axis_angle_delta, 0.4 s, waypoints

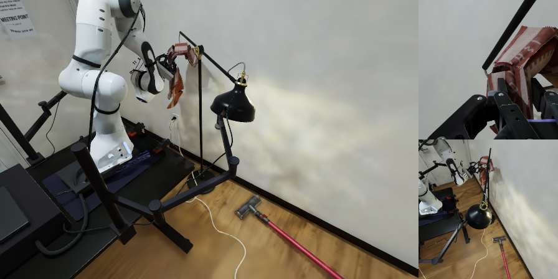R 591 185 253, 89 9 44, 41 -59 -70, 32. Camera -330 -782 710, 61 45 -65, 60 -80 0

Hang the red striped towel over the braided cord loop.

position: 0.2 0.3 -0.4; rotation: -0.73 -0.55 -0.40 1.0; gripper: 0.0
